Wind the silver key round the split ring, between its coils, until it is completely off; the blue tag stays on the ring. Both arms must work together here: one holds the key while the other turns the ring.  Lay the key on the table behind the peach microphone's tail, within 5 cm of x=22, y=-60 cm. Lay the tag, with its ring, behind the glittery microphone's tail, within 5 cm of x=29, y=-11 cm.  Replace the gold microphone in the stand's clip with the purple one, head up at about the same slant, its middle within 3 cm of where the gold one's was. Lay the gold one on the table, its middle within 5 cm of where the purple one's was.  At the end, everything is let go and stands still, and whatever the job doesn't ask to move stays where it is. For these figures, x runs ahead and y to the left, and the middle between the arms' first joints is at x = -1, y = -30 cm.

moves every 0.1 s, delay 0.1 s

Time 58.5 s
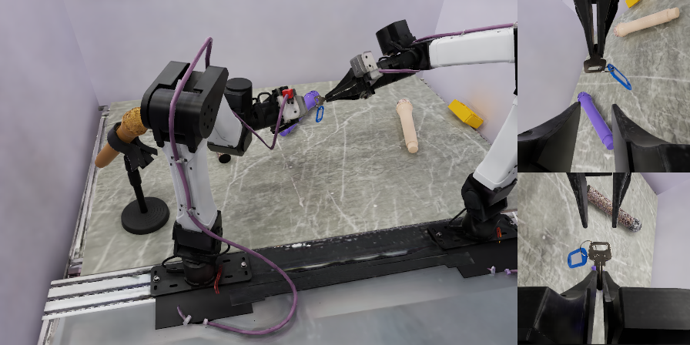C541 R540623465407535490467429562007 L527626458588502547532571437034

R495496506528500515495
R496495505529500515494
R496494504529500515494
R497493503530500515494
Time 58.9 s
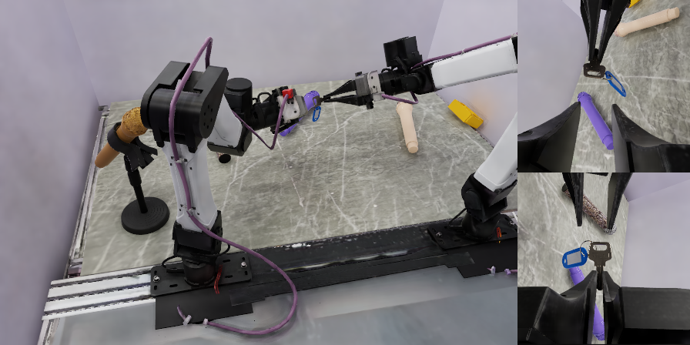C541 R540624465403525496476413544007 L527626458588502547532571437034

R497492503530500516495
R498493503530500515494
R498497503529500515495
R499500502521500511495
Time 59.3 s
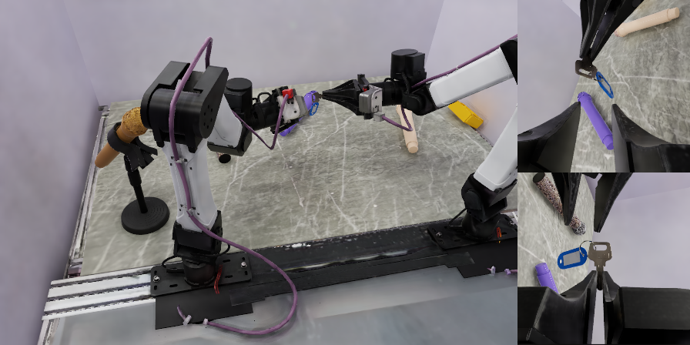C541 R539622465401511500489402519007 L527626458588502547532571437034

R500500500514501507495
R501498499508501504495
R502502498504501502494
R502508498
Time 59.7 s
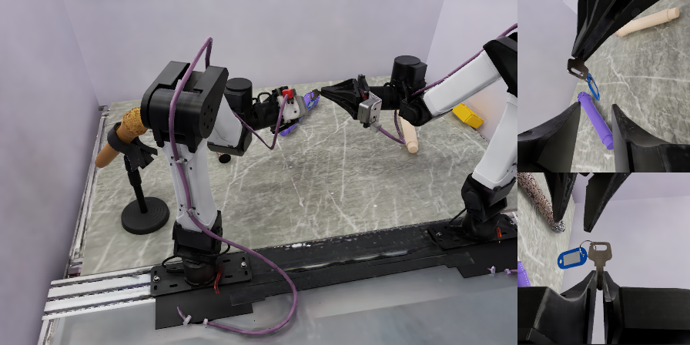C541 R538620466400504501496400504007 L527626458588502547532571437034

R503510498
R502510499
R501509500
R500507502
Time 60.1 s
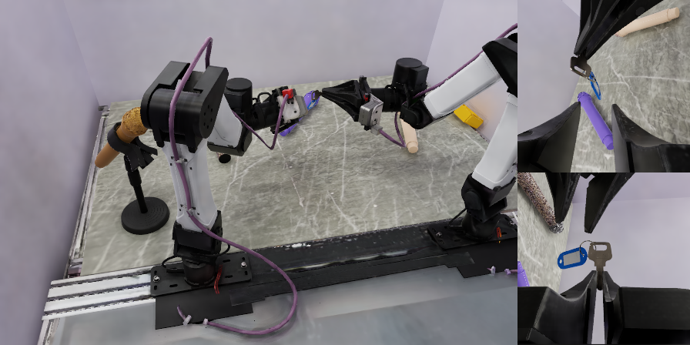C541 R538620465400503501497400503007 L527626458588502547532571437034

R500505501
R500503501
hold
hold
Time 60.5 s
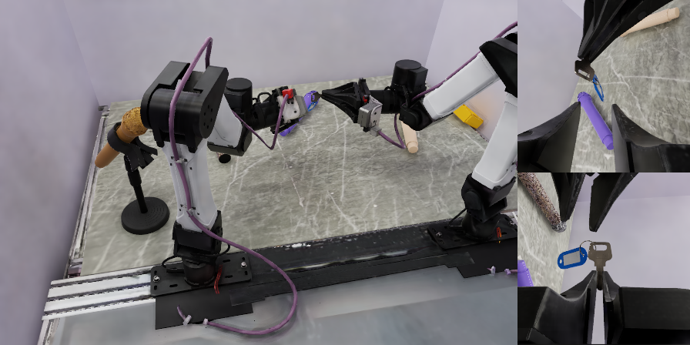C541 R539622465400504502497400504007 L527626458588502547532571437034

hold
L500500499496497497494
L501500499492495494494
L501499499487491489488
L501494499484489486488
L500492500482487483489
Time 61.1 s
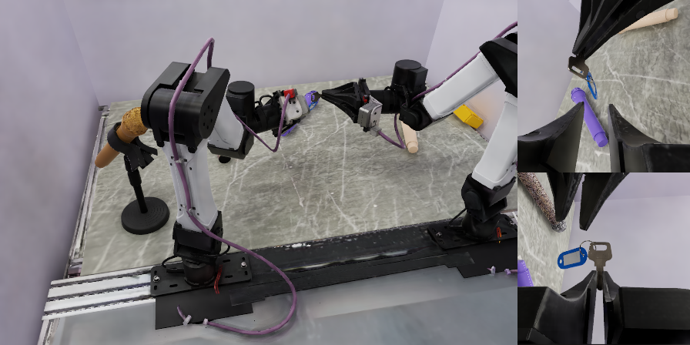C541 R539622465400504502497400504007 L527628458586503550537565433023

L499488501481485482495
L498484501482484480500
L497483501482484480500
L497486501481483480500
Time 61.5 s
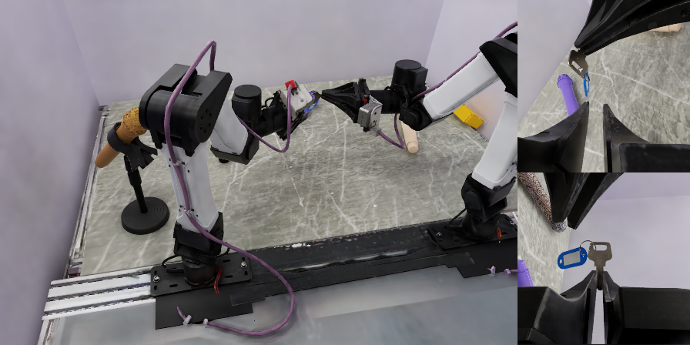C541 R539622465400504502497400504007 L529628458580502560553546428016

L496488501480483480500
L497491500479483481500
L496494500478484481500
L496495502480485483500
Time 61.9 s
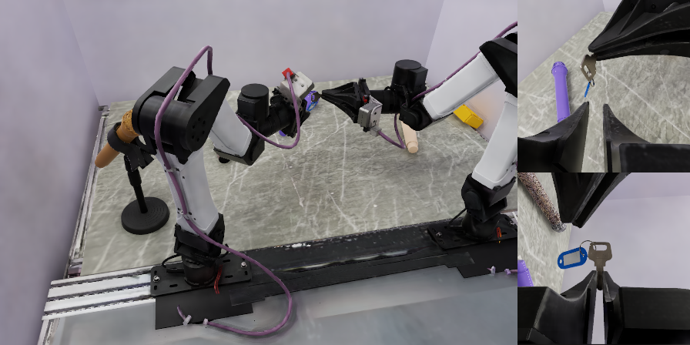C541 R539622465400504502497400504007 L529626457570502571569523431016

L498495504482486484500
L500493507488490488500
L503489510494493491500
L504483512499496494500
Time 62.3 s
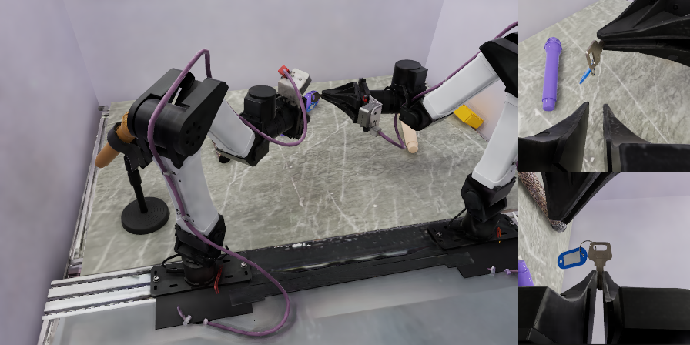C541 R539622465400504502496400504007 L528629457562508578578504437016

L504482511501498495500
L504485508501499496500
L503487506501499497500
L503487505501499497500
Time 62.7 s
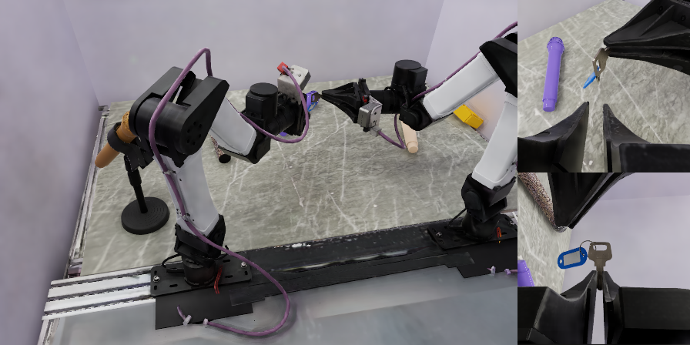C541 R539622465400504502496400504007 L529628459560508579579501439016

L503486505502500497500
L504486505502500497500
L504486504502500497500
L502491503
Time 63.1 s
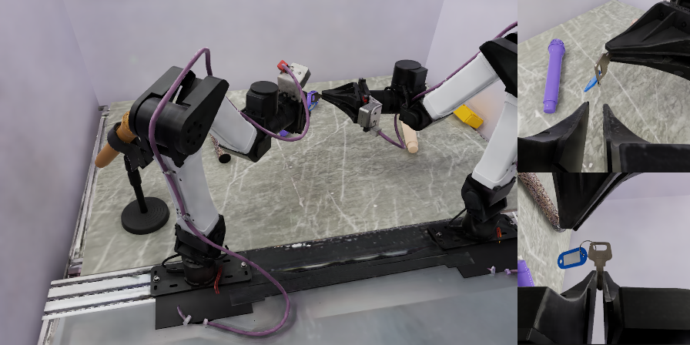C541 R539622465400504502496400504007 L529626460560506580580501440016

L501497501
hold
hold
hold
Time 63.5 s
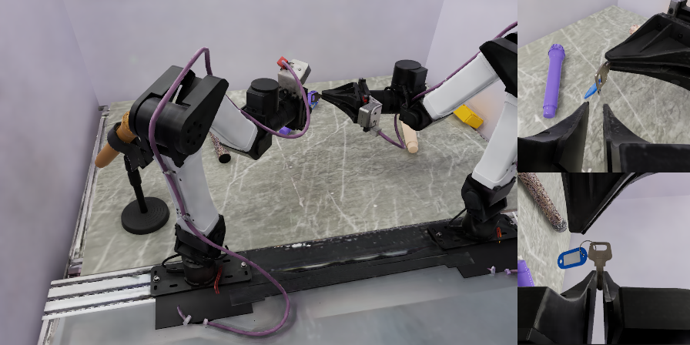C541 R539622465400504502496400504007 L529625460560505580580500440016

L502498501
L505496502
L506496504
L507498506
L505502507
L503504504
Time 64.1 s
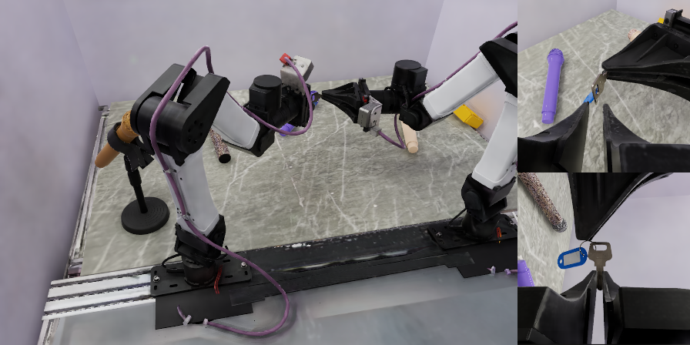C541 R539622465400504502496400504007 L531623462560504580580500439016

L501502502
hold
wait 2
L500501500500500500495
L500501501500500500495
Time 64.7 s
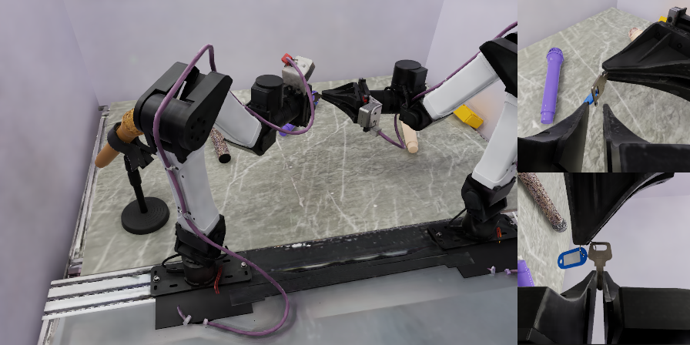C541 R539622465400504502496400504007 L532624462560505580580500440015

L500501501500500500495
L501501500500500500495
L500500500500500500495
L500499500500500500495
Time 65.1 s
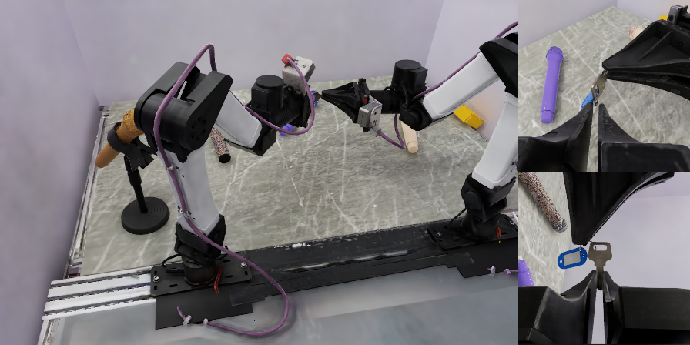C541 R539622465400504502496400504007 L532624462560505580580500440007

L500499500500500500495
L500499500500500500495
hold
L500499500500500500508
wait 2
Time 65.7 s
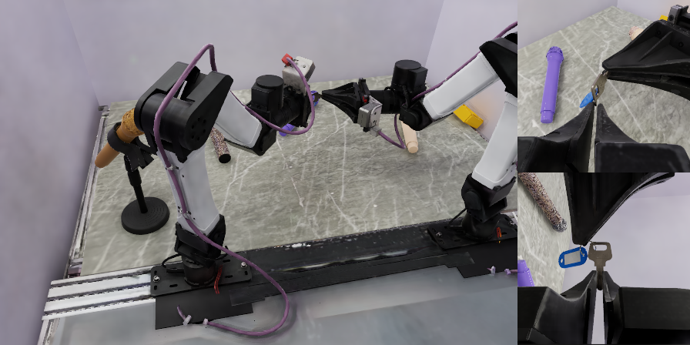C541 R539622465400504502496400504007 L532624463560505580580500440005

L500499500501500500504
hold
hold
hold
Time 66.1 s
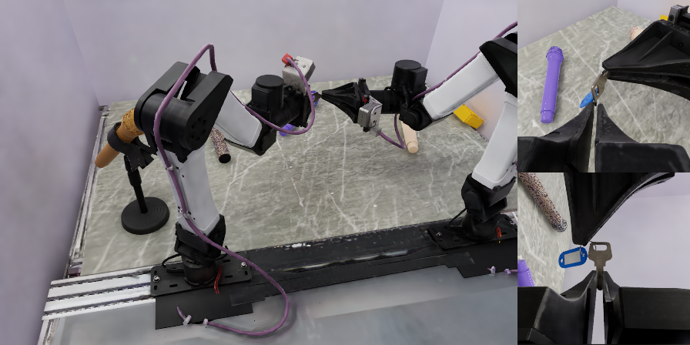C541 R539622465400504502496400504007 L532624463560506580580500440005

hold
L500499500495493501500
L500500499490487502500
L499500499486481503500
L498500497483479504500
R499499498 L498500497482478504500
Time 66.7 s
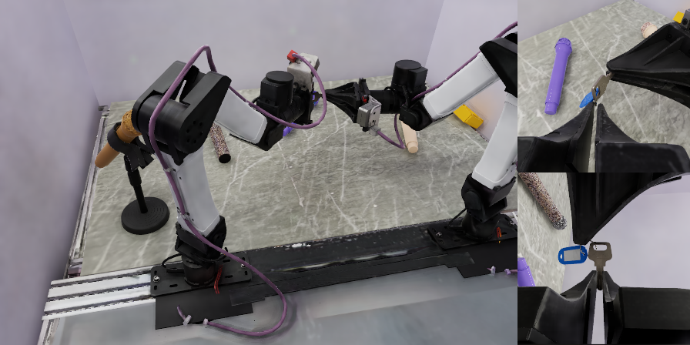C541 R539622466400504504496400504006 L532624464549513586587498451005

R499499497 L497501496481477503500
R499499497 L497502495486484502500
R499500498 L497505494490490501500
L498506496494495500500
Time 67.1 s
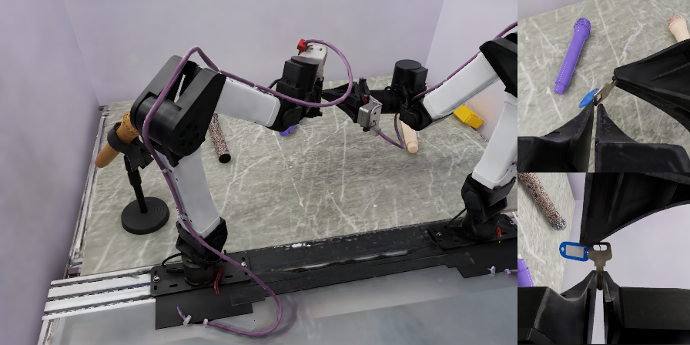C541 R539622466400504502496400504006 L532623464531527591595496469005

L498506497496498500500
L499505497
L499504498
L499503498
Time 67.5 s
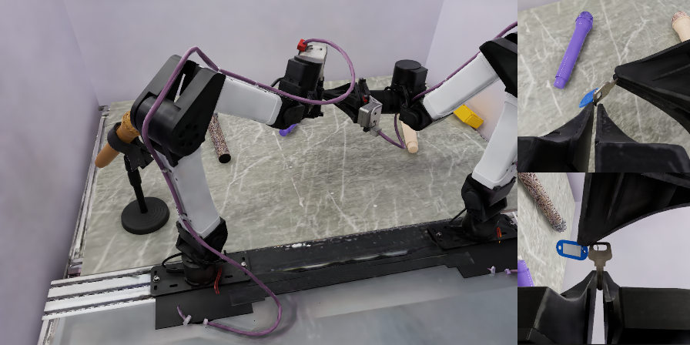C541 R539622465400504502496400504006 L532623463529530591596494472005

L500502499
hold
hold
R501498501
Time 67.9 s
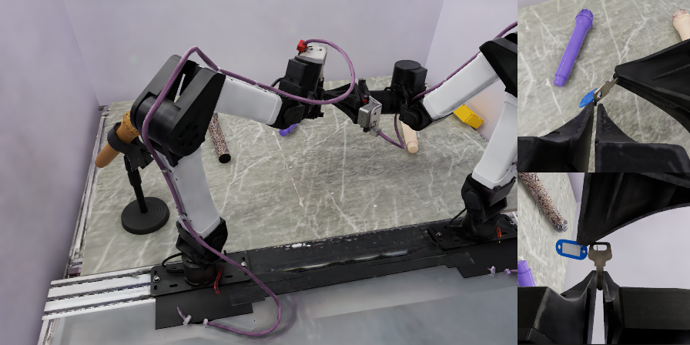C541 R538622465400504502496400504006 L532624463529531591596494472005

R501498501
hold
L500500499495493501500
L500501499490487503500
L499501499486481504500
L498504499483478504500
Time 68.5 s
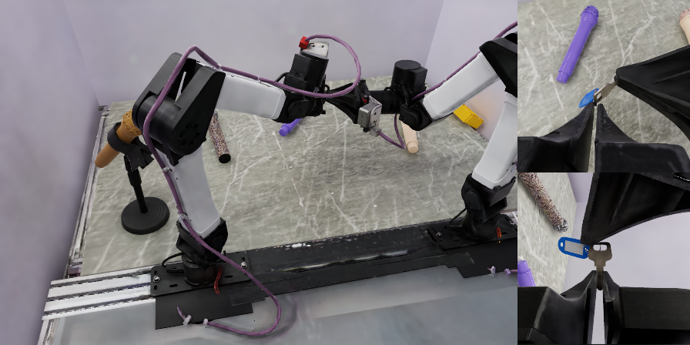C541 R538622465400504502496400504006 L532623463521535591598495479005

L498507497482477503500
L498507496482476503500
L498507495482476502500
L498507494482476502500
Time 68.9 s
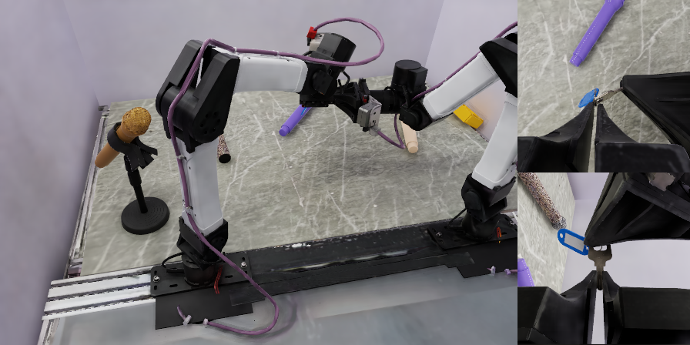C541 R539622466400504503496400504006 L532622465499551586600499501005

L498507493487482501500
R499500498 L498508492492489500500
R499501497 L498508492496494499500
R499501498 L498507495498497500500
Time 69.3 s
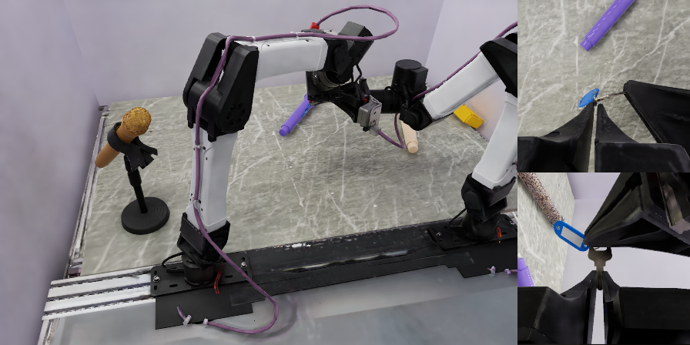C541 R539622466400504503496400504006 L532623464485560578598501517005

L498505499
L498504500
L498504500
L498503501
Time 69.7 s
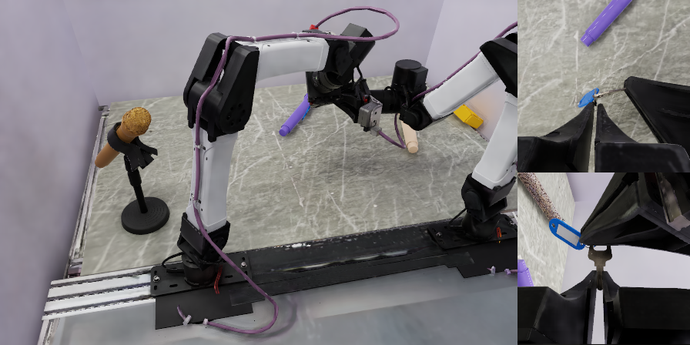C541 R539622465400504502496400504006 L532623463485561577598500519005

L498503501
L498501501
L498501501
hold
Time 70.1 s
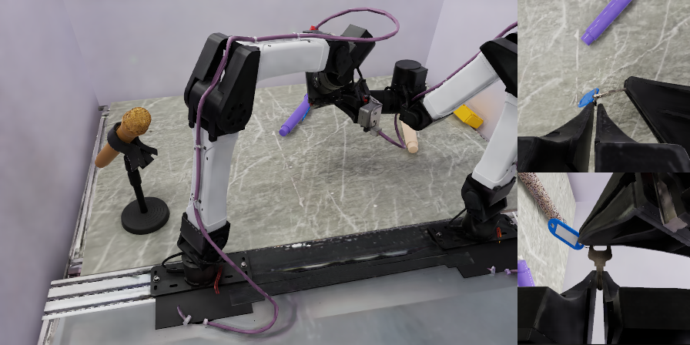C541 R539622465400504502496400504006 L532624463484562577598501519005

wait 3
L499500501500500500514
L499500501500500500513
L499500500500500500511
hold
hold
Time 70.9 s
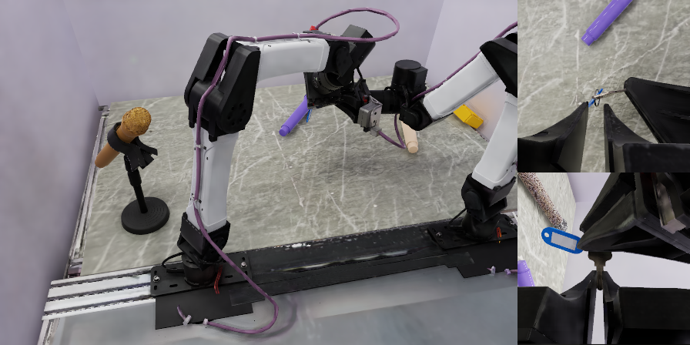C541 R539622465400504502496400504006 L532624463484562577598501519017

hold
L501497495
L502493491
L502490487
L503486483
L501486484505506501500
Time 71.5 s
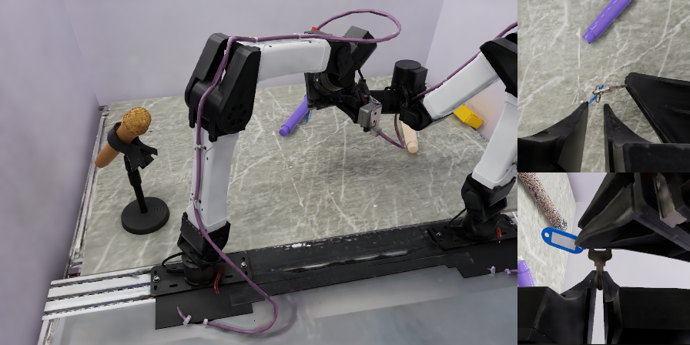C541 R539622465400504502496400504006 L532624461483562577598503519017

L499486488510513502500
L495487490515518503500
L497485495518522502500
L504481501520524501500
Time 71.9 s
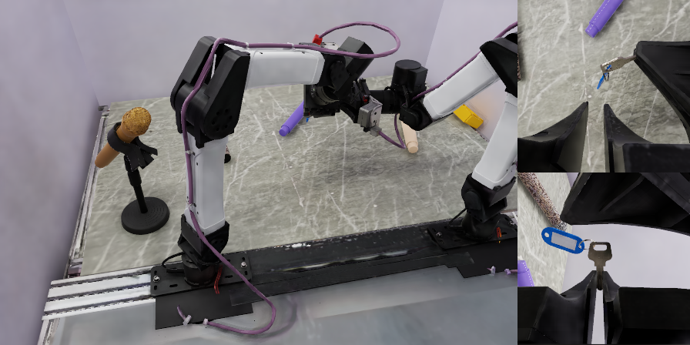C541 R539622465400504502496400504006 L530626456488558580599508508017

L508481503520525501500
L510483504520527501500
L510484503520528501500
L510483503520529500500
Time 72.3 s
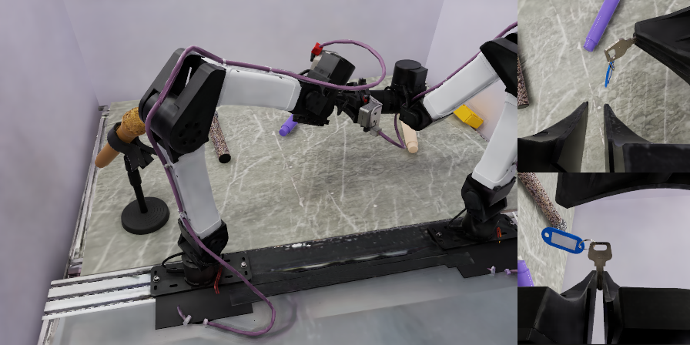C541 R539622465400504502496400504006 L528627454503546589598515489017

L510480505520529500500
L509479506520529500500
L510479505521530500500
L510480504521531500500
